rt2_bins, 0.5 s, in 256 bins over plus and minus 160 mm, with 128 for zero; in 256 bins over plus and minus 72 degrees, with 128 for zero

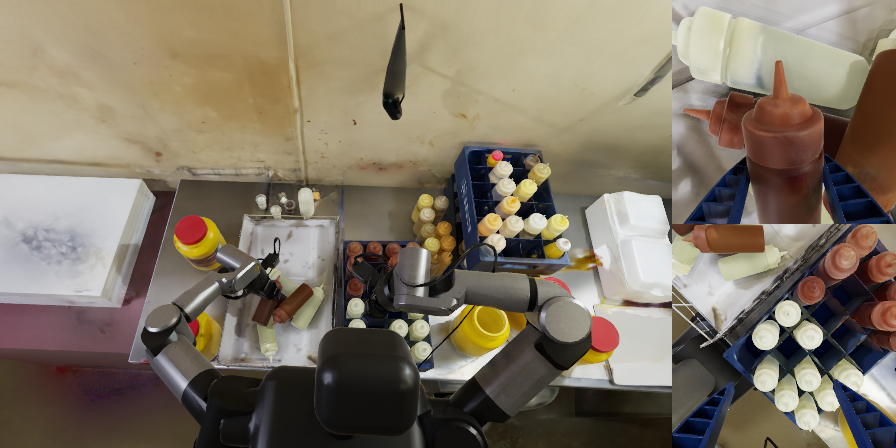R 285 -90 379, 14 16 -98, 76 -65 0, 84. L 375 246 93, -5 -20 -98, -29 -93 21, 53. Camera 4 28 1359, 47 0 -88, 4 -100 2

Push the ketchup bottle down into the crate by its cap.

0 128 128 128 128 128 128 46 127 129 144 128 128 128 224
